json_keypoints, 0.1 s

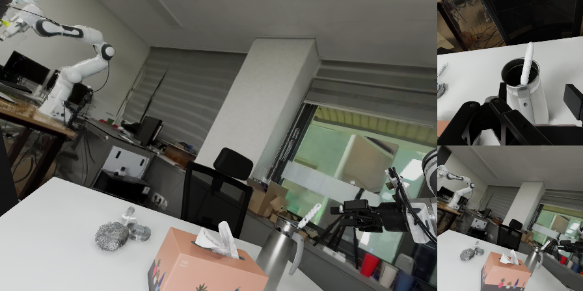R 536 -136 323, 84 29 -45, 19 -95 -26, 64. Camera 41 470 308, 95 -31 8, -31 -84 44
{"arm": {"points": [435.4, -171.4, 377.5, 528.6, -96.5, 334.3, 544.3, -175.9, 312.1]}}

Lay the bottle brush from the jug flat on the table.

{"arm": {"points": [476.5, -158.5, 362.4, 571.4, -95.1, 314.8, 582.4, -152.1, 298.8]}}
